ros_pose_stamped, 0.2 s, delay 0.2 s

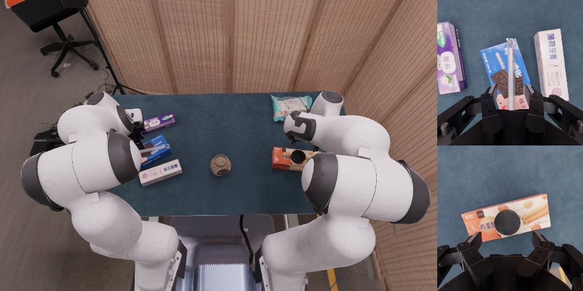R 452 -344 154, 0 0 -100, -30 -95 0, 82. L 450 378 141, 8 -21 -98, -95 -31 -1, 45. Camera -124 -10 1124, 50 4 -86, 6 -100 -1
right_pose: {position: {x: 0.4523, y: -0.3443, z: 0.1544}, orientation: {x: -0.989, y: 0.150, z: 0.002, w: 0.001}}
right_gripper: {position: 0.0819}
left_pose: {position: {x: 0.4503, y: 0.3781, z: 0.1409}, orientation: {x: 0.804, y: -0.584, z: 0.091, w: 0.061}}
left_gripper: {position: 0.0448}

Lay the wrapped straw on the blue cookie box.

right_pose: {position: {x: 0.4521, y: -0.3442, z: 0.1545}, orientation: {x: -0.989, y: 0.150, z: 0.002, w: 0.002}}
right_gripper: {position: 0.0818}
left_pose: {position: {x: 0.4477, y: 0.3792, z: 0.1672}, orientation: {x: 0.805, y: -0.584, z: 0.084, w: 0.063}}
left_gripper: {position: 0.0452}
